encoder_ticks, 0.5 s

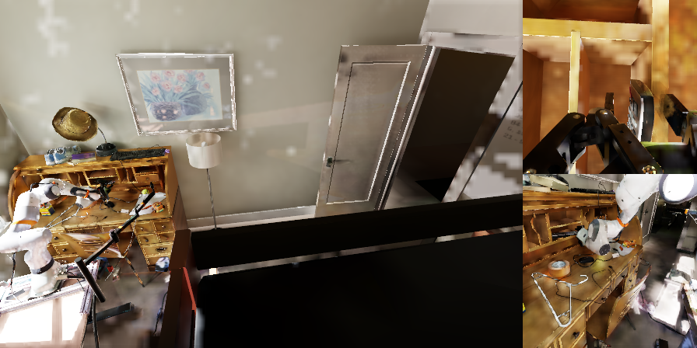R joints -2 57 -17 -82 -147 134 81, 834 -301 176, 81 -59 0, 0 -1 -100, 48. Camera -1436 -919 1466, 79 -31 -53, -37 -93 0
2020,2694,1859,1117,378,3578,2967,48

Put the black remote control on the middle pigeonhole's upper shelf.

2029,2697,1849,1120,386,3582,2973,0
